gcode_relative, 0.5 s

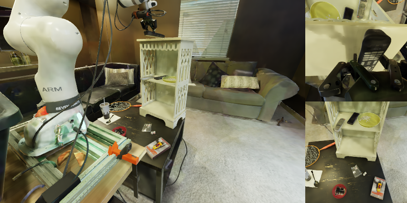R 785 70 783, 49 0 -87, 10 99 5, 56. Camera -204 -507 674, 79 45 -41, 49 -87 0

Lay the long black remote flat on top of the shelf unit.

G91 G1 X-0.1 Y0.0 Z-20.4 A0.0 B-0.4 C-0.3 S16.8
